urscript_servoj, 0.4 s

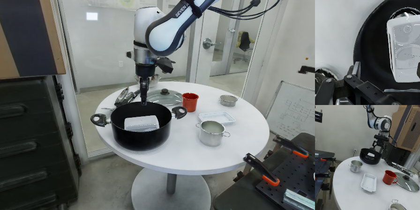R joints -6 35 29 -107 -26 140 -19, 607 233 141, 5 1 -100, -84 54 -4, 82. Camera 39 552 446, 74 -50 -45, -56 -83 2
servoj([-0.1063, 0.6129, 0.5042, -1.8716, -0.4510, 2.4391, -0.3341])
rq_move(1)

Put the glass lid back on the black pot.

servoj([-0.1810, 0.6188, 0.5049, -1.8198, -0.3828, 2.3977, -0.3563])
rq_move(0)
